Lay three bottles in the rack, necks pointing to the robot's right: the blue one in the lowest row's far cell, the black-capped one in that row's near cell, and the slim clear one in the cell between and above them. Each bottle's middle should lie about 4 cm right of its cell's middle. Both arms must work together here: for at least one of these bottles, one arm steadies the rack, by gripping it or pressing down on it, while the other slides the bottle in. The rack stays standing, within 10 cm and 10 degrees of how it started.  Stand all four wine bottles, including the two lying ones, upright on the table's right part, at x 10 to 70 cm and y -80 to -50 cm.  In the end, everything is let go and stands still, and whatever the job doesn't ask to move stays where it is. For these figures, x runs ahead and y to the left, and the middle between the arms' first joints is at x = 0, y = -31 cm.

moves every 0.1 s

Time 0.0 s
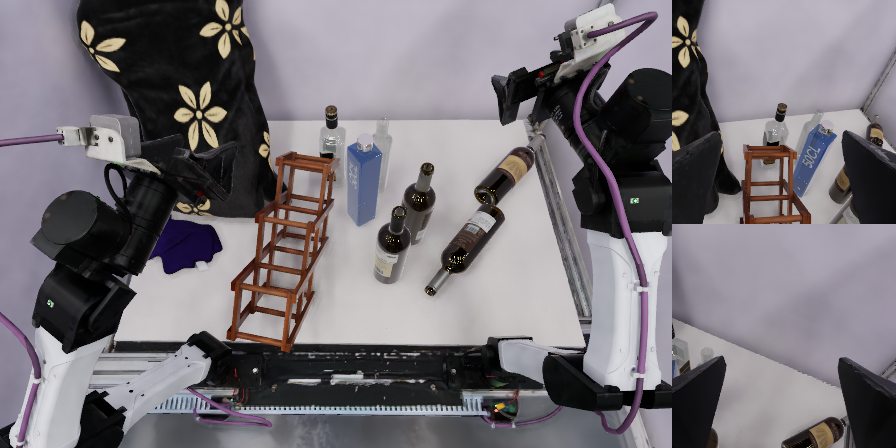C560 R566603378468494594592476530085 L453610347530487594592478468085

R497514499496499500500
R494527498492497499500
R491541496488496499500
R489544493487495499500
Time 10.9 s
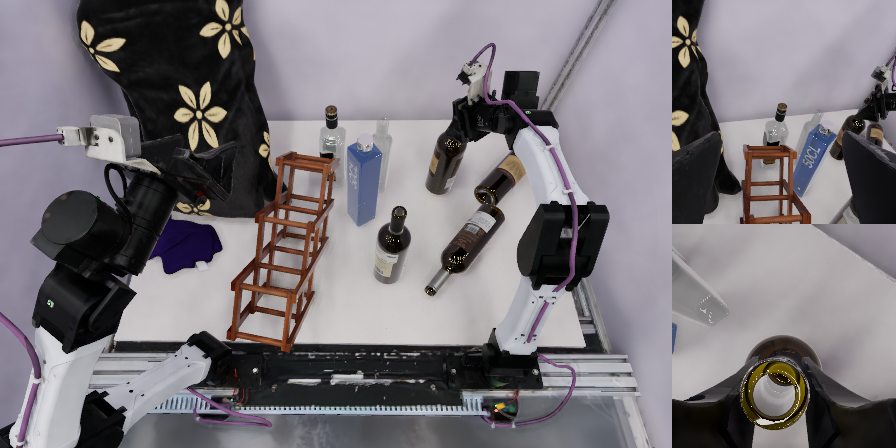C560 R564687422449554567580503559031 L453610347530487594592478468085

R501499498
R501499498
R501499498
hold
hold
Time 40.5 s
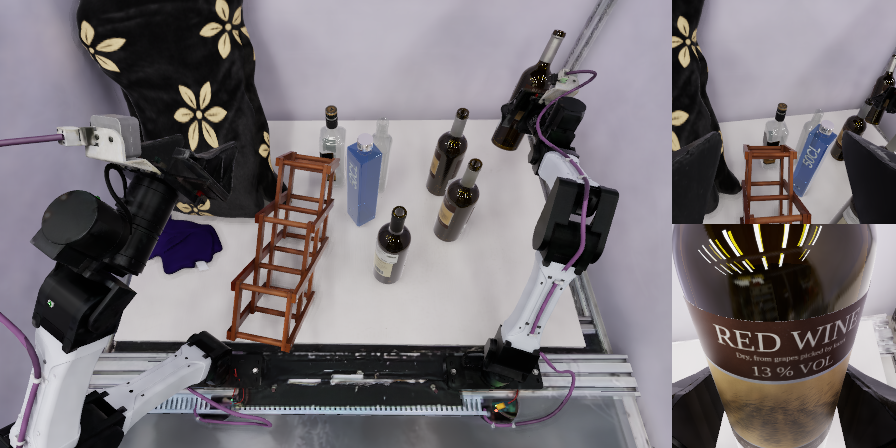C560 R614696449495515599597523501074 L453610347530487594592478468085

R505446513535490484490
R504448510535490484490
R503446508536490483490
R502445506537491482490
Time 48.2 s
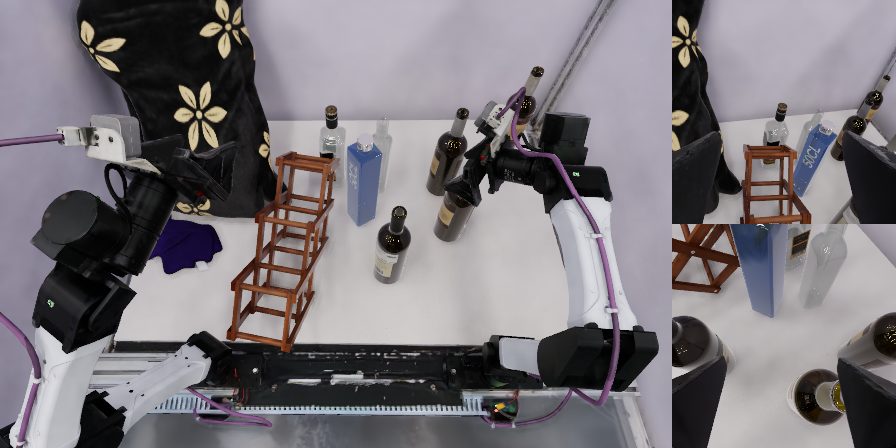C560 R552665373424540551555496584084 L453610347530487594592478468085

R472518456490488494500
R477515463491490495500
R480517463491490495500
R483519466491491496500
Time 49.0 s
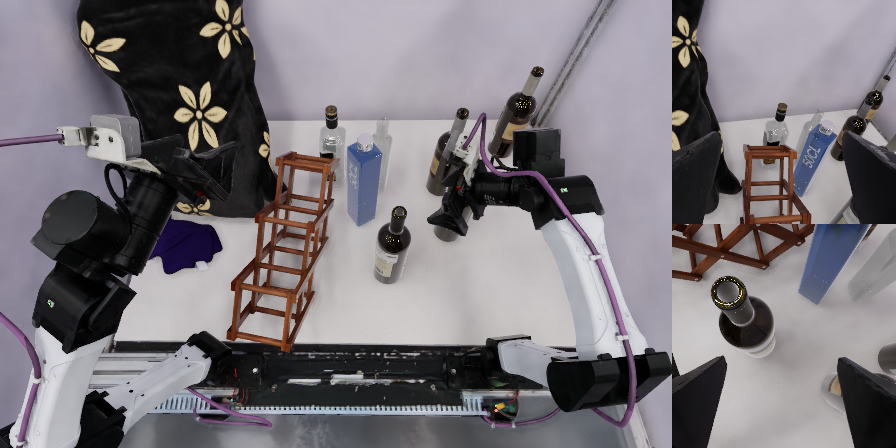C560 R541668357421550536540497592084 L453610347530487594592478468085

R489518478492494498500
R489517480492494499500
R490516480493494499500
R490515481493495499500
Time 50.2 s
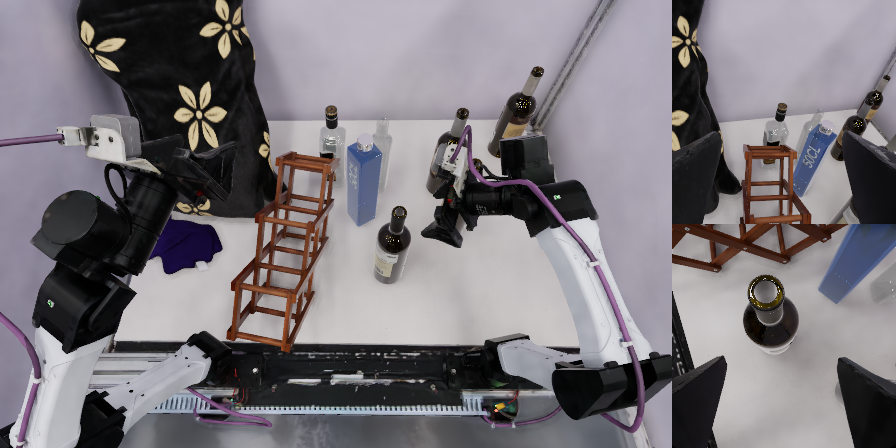C560 R537670351420553529533499594084 L453610347530487594592478468085

R496511491494498500500
R498506494496499500500
R499502496
R499501497
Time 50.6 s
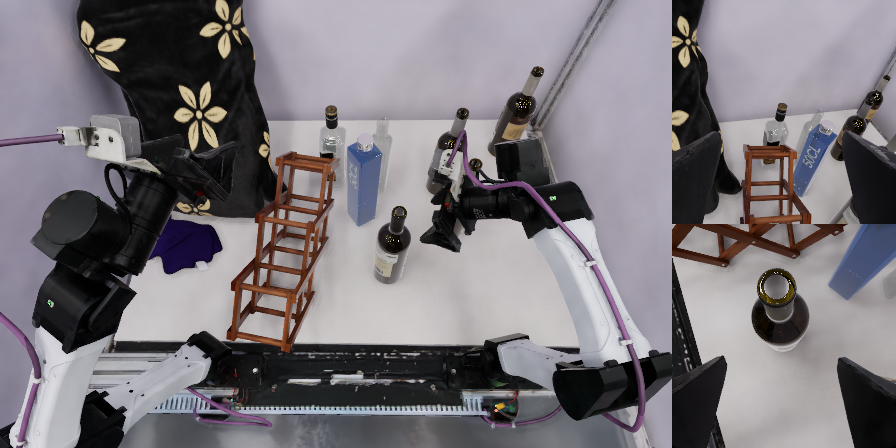C560 R537672349420555526532502595084 L453610347530487594592478468085

R499501498
hold
hold
hold
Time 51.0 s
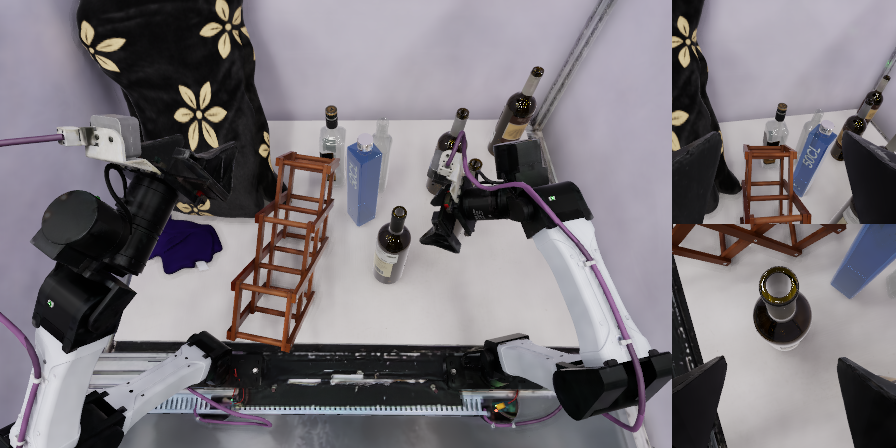C560 R536673349421555526532502595084 L453610347530487594592478468085

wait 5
R494504508502501502500
R488510516504503502500
R477518520504503502500
R470520524505504502500
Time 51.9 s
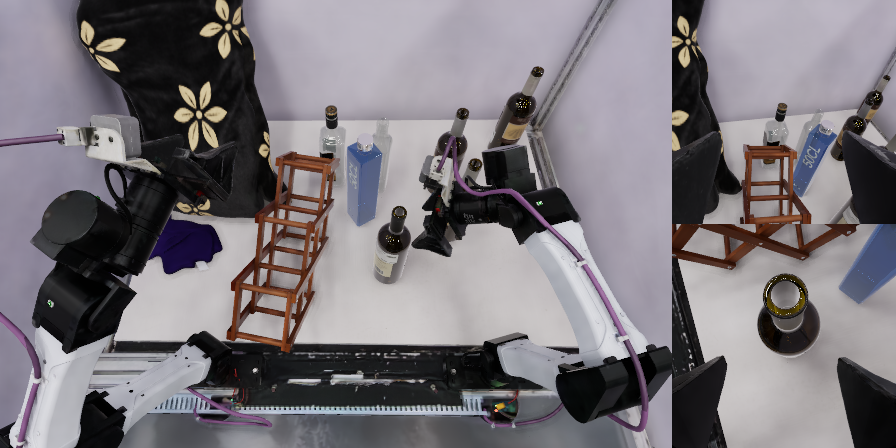C560 R532678349419554523531505595084 L453610347530487594592478468085

R478511524506505501500
R480511524506505500500
R479512525505505500500
R480518519502503498500
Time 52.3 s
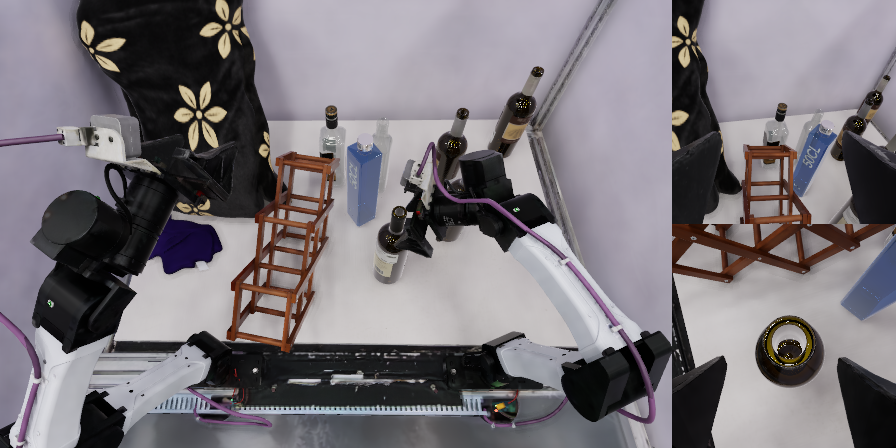C560 R524682350418553523530504595084 L453610347530487594592478468085

R482520514500501497500
R491512515502503498500
R497505514503504499500
R500502513504504499500
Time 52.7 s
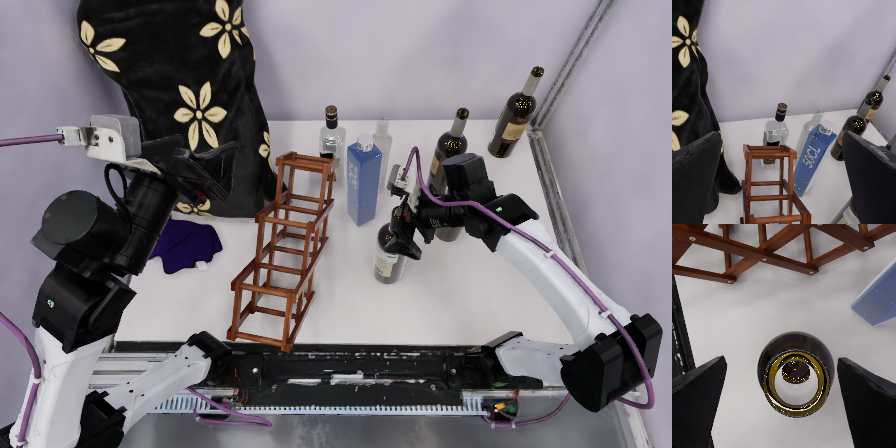C560 R521686351419554521529506595084 L453610347530487594592478468085

R500501513504503499500
R500501512504503499460
R500501512504503499460
R501502510503503499460
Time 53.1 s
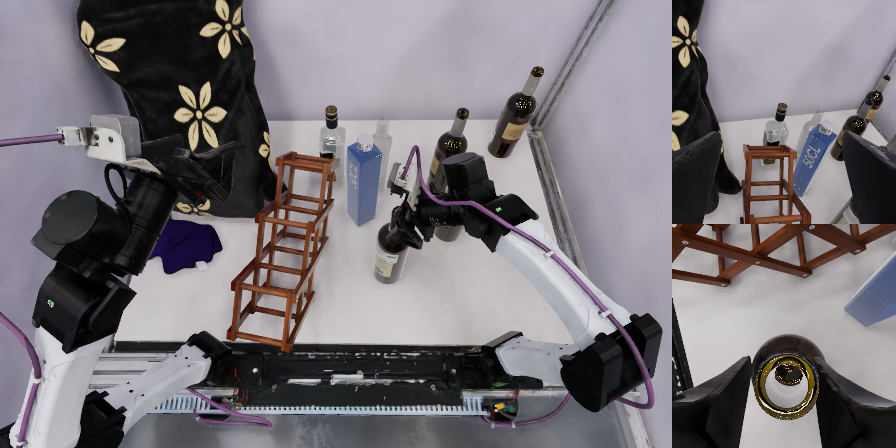C560 R521686353419554524531504595044 L453610347530487594592478468085

R501502507502502499460
R500502504501501499460
R500501501500500499473
R500501501500500499473
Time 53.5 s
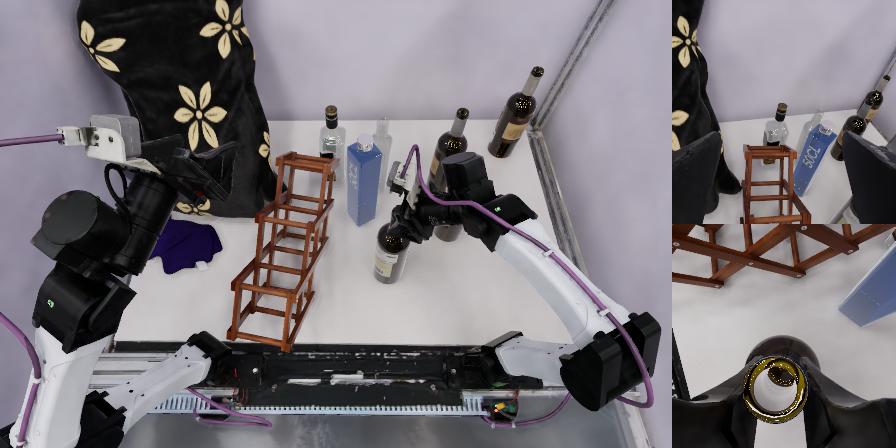C560 R521686354420554526532503595028 L453610347530487594592478468085

R500501501500500499473
R496489504504499503490
R493477507509498506490
R495471502506497504490
R498465497503497503490
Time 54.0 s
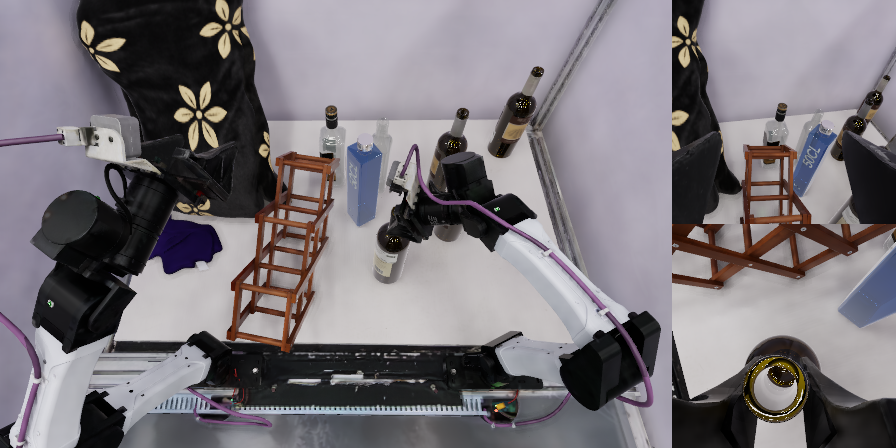C560 R521686354420554525532503595028 L453610347530487594592478468085

R507449495503497502490
R515433493503497502490
R527432496506499503490
R536441499507500504490
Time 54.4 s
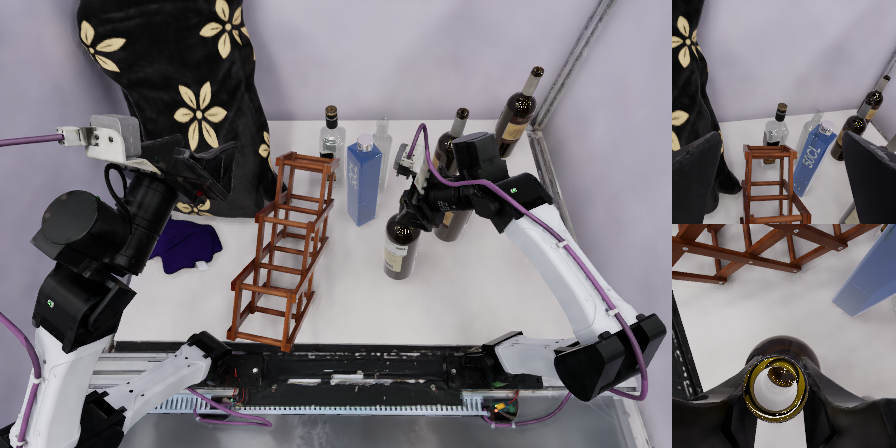C560 R526675355423557527535504594028 L453610347530487594592478468085

R538458496505500503490
R539468492503499503490
R537468491504499504490
R534467493506499505490
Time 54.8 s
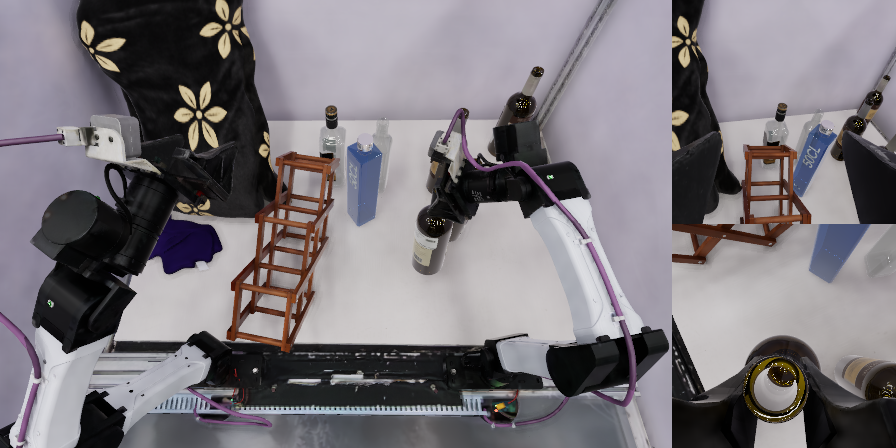C560 R542672357428561533544504590028 L453610347530487594592478468085

R534468496507499505490
R533469498508499505490
R533471499508500506490
R532473501509500506490
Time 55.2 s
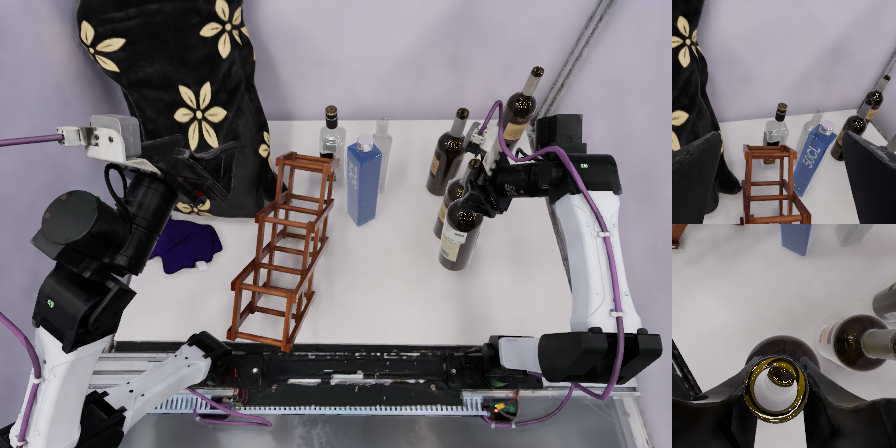C560 R557670360432563539552503585028 L453610347530487594592478468085

R531473502509500506490
R530473505510501506490
R516473502510498507490
R514474506511498507490
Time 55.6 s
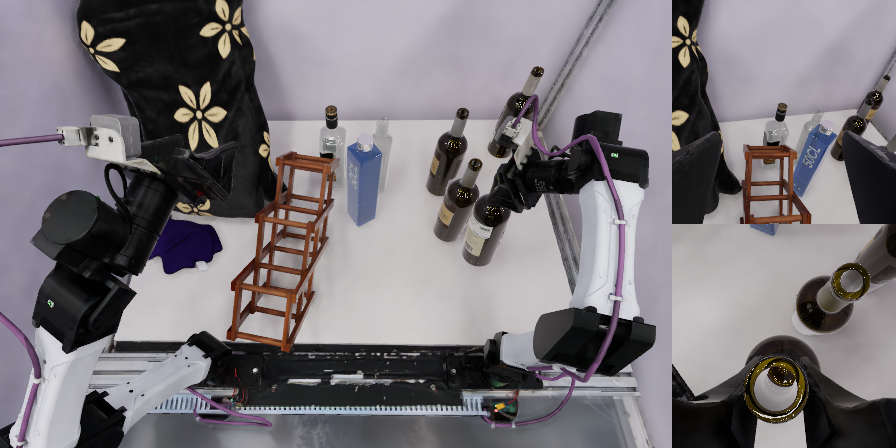C560 R570671363437563544559502581028 L453610347530487594592478468085

R514473509512499507490
R522473516513501508490
R518473514513501507490
R516475519515500507490
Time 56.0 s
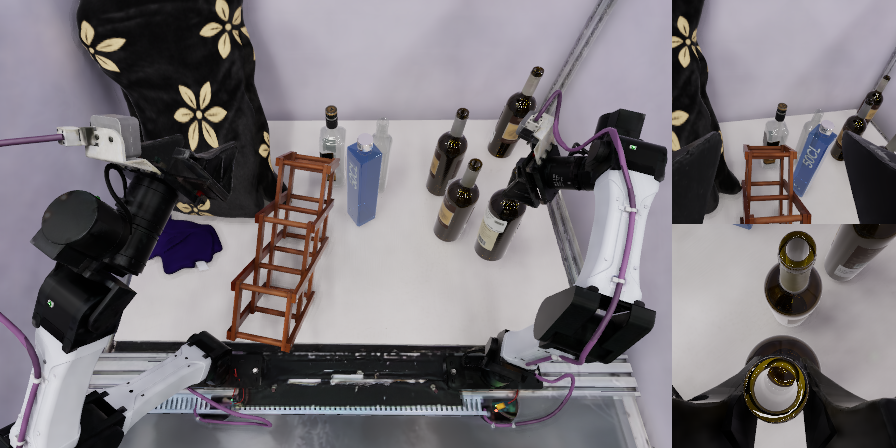C560 R580672368439562549564502577028 L453610347530487594592478468085

R513476524516499507490
R517476531518500508490
R514475529518499506490
R509484526518498506490
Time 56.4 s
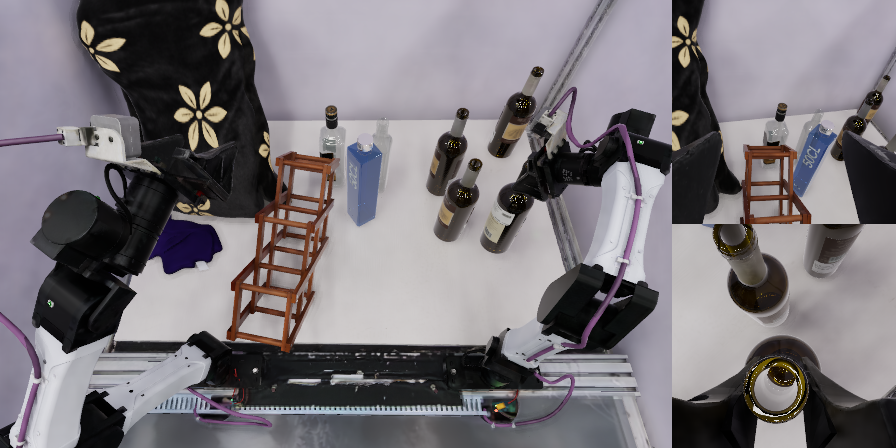C560 R587676375440560553567502574028 L453610347530487594592478468085

R502491522518497505490
R496492517516496506490
R493499509512496507490
R492496503511496507490
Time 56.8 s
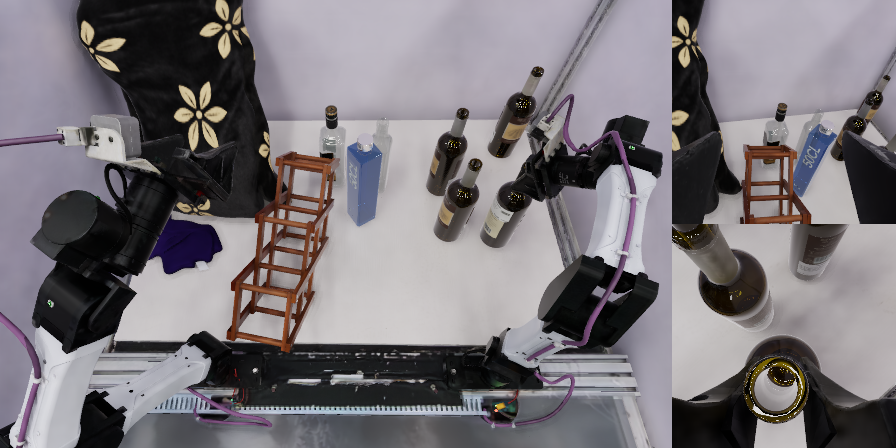C560 R589683378440558555567499574028 L453610347530487594592478468085

R491491502511496507490
R490488499510497507490
R489484498510497507490
R489486496508497506490
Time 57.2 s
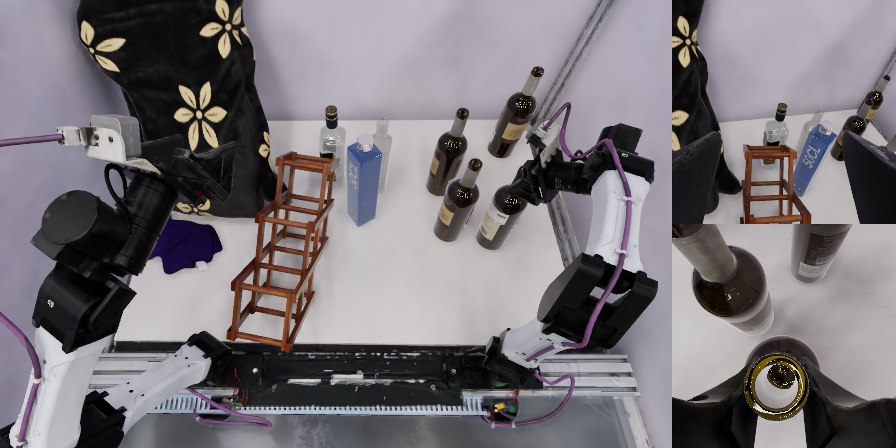C560 R589686379439556556567499574028 L453610347530487594592478468085

R491490495505498505490
R493493494503498505490
R494496493501499505490
R495499492499499504490
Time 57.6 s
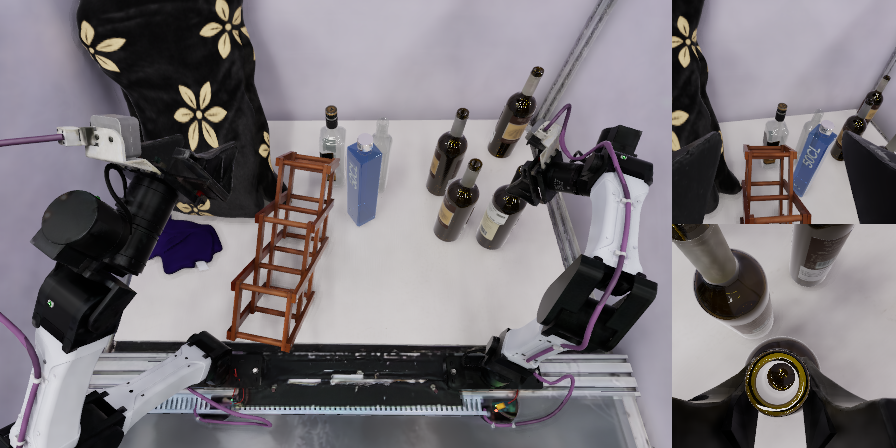C560 R588686379438554556567498575028 L453610347530487594592478468085

R496501491498500504490
R496503490497500504490
R496503490497500504490
R496503490497500504490
R496503490497500504490
R496503490497500504490
R497503490497500504490
R496503490496500504490
R496503490497500504490
R496503490496500504490
R496503490496500504490
R496503491496500503490
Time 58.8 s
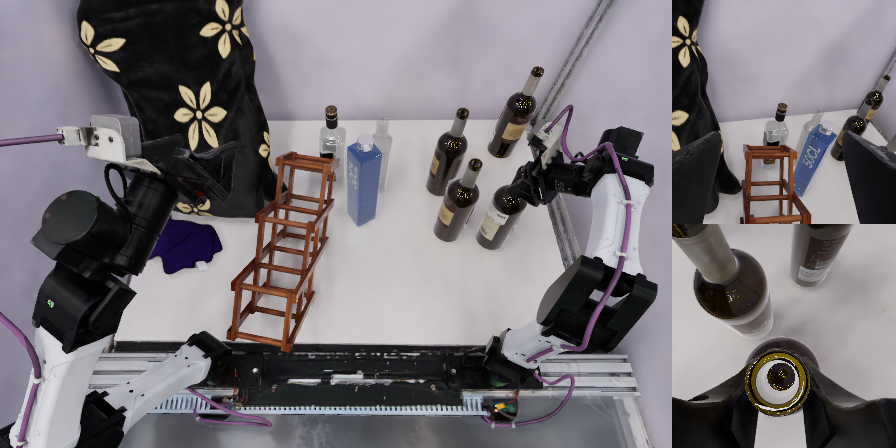C560 R589686379438554557567499574028 L453610347530487594592478468085

R495503491496500503490
R496503492497500503490
R496503493497500502490
R496503494496500502490
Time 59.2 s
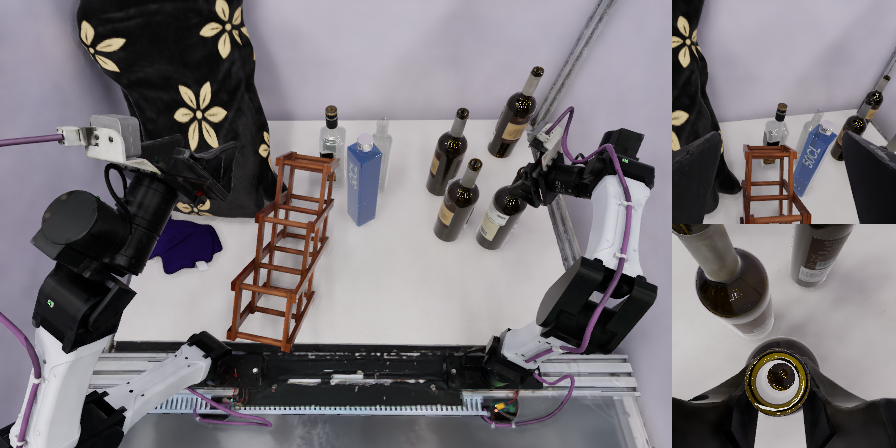C560 R588685378438553557567498575028 L453610347530487594592478468085

R496503495496500502490
R496503495496500502490
R497502495496500502540 L508506498499506504474
R497502495496500502540 L515512497499511508474
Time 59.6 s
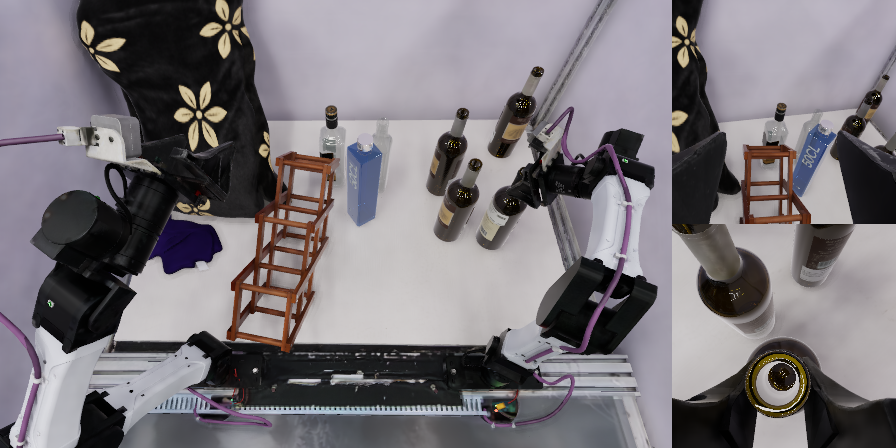C560 R588686377437554556567501575047 L453610347531487594592479466068

R497502495496500502540 L521522496498517514482
R501497502501500500521 L525531497496521518500
R505492493500499500517 L526539498495523521500
R509486482499497501511 L527542498495524522500
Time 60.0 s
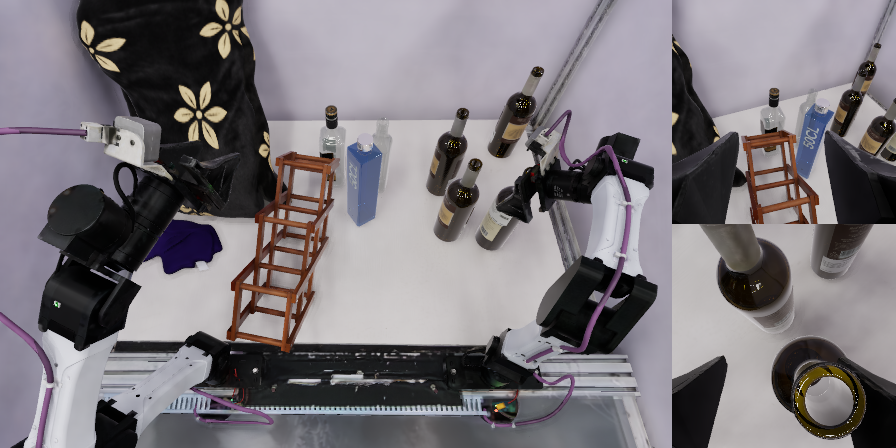C560 R587687373435555552566507575084 L456616347545493589589491455059

R520474483501500500500 L526541499495523521500
R527463486501503499500 L523539500495522519500
R527458493504504498500 L519535501495519516500
R513456510506505495500 L515533501495518515500
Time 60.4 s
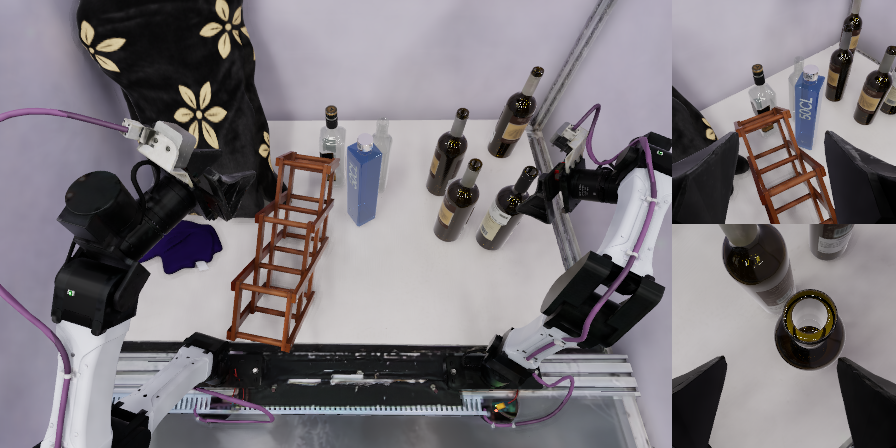C560 R594680369437557553570512570084 L460625347559505581581503441059

R501459523507506494500 L513532500496517514500
R493460534507508493500 L512531501496516513500
R495465534507508493500 L510527500497513511500
R489468534509509492500 L509528500496514510500
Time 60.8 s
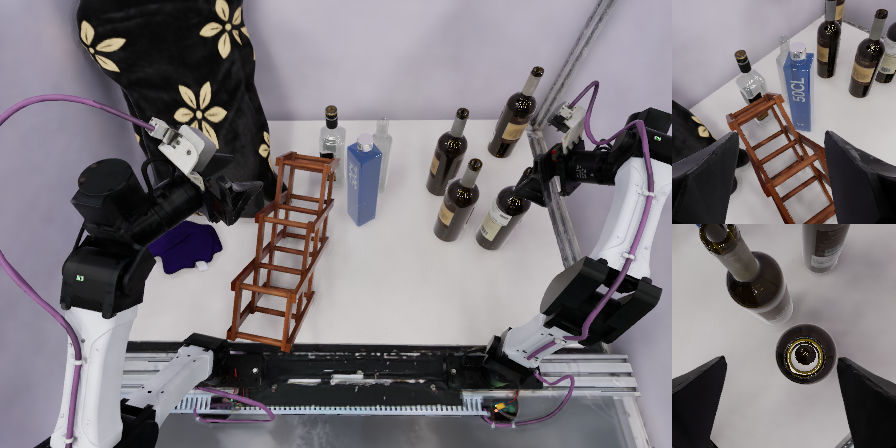C560 R590673374440559555573512567084 L462631348567513573572510432059

R483471532509510492500 L507529501496514511500
R474471533510509492500 L506532502496515512500
R479470526511508493500 L507528501496513509500
R479472523512509494500 L506528499496513509500
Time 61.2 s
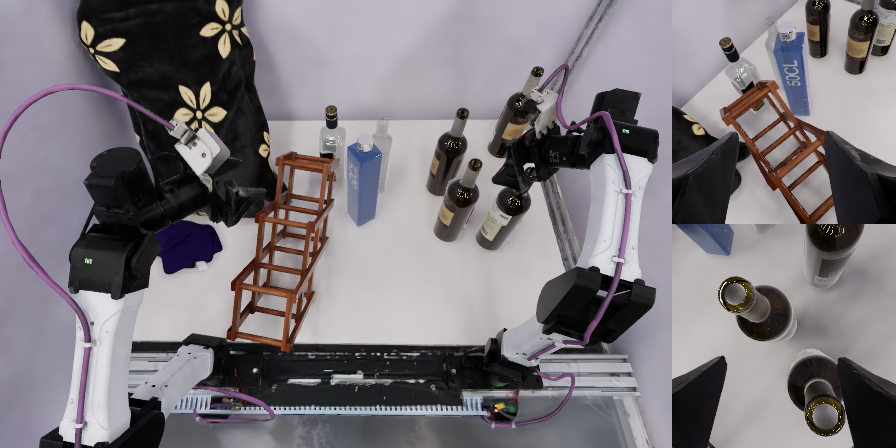C560 R580670379444562556576510565084 L463637349572521566564515425059

R476476522511509494500 L505528498497514509500
R469478522511509494500 L504531499497515510500
R474477521512506495500 L504527499496513508500
R476477520513508496500 L505529499496513508500
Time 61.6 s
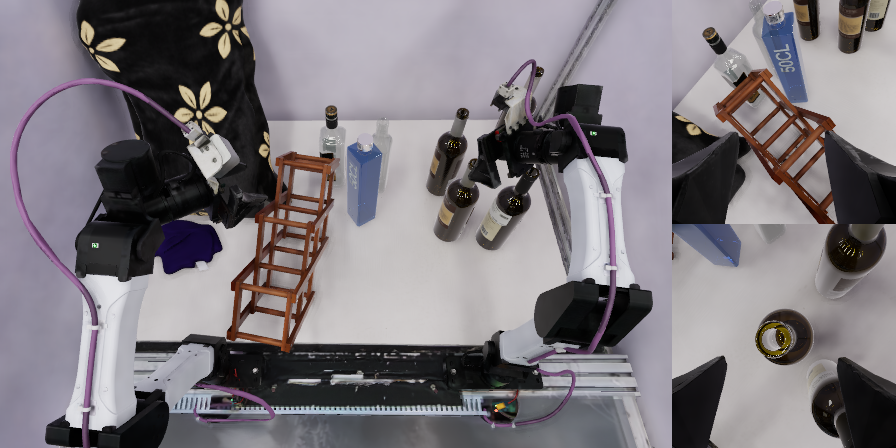C560 R569670381448564556578509562084 L463643351576528558555519419059

R475478520513509497500 L505529497496514508500
R466480520513509498500 L504531497497516509500
R472477519514507498500 L503526497497513507500
R474477520515508499500 L503527496496514507500
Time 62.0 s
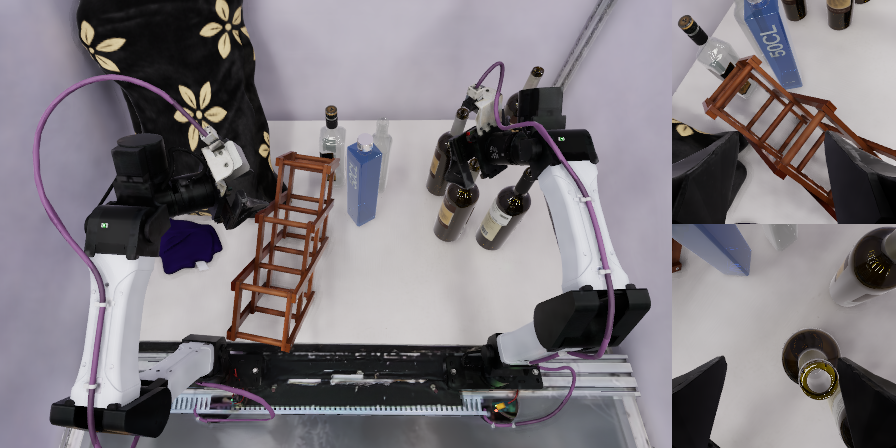C560 R558672382451567556580508560084 L463650353579536550545521413059

R473477520515509500500 L503526495497515507500
R464479518515509501500 L503529495497516507500
R467477516515506502500 L503520494498514505500
R468478516515507502500 L503519493499515505500
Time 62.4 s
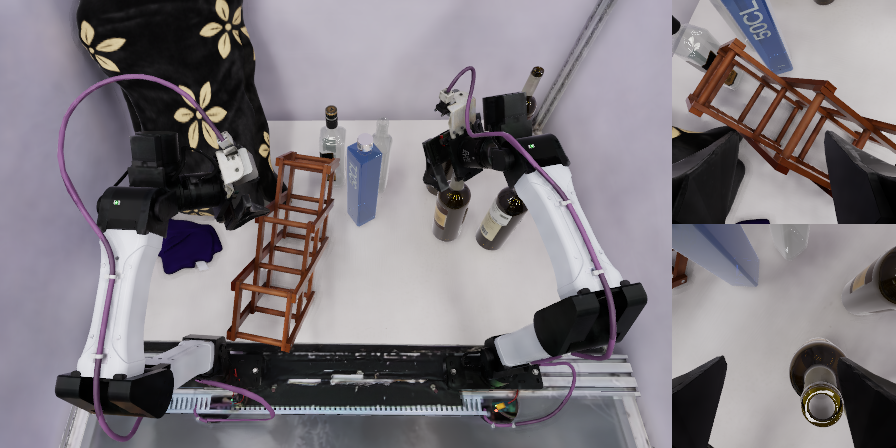C560 R548675382454568558581506558084 L462659355580545540534521408059

R469478517515509503500 L503521493498515505500
R462479517515509503500 L503521493499517506500
R467477515515507504500 L503515492499514504500
R467479516515507505500 L503514493499515503500
